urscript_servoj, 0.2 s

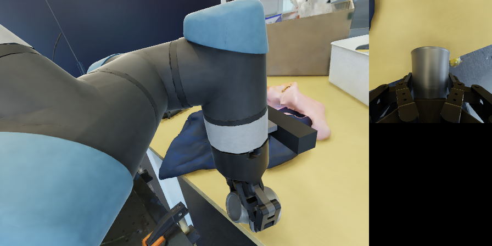R joints -222 -71 124 -143 -90 -23, 445 -220 62, 1 -1 -100, -32 -95 1, 53. Camera 303 -361 362, 39 78 -49, 81 -54 -23
servoj([-3.8734, -1.2423, 2.1584, -2.4985, -1.5725, -0.4092])
rq_move(95)

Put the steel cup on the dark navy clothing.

servoj([-3.8255, -1.1689, 2.3112, -3.0899, -1.4920, -0.1862])
rq_move(215)
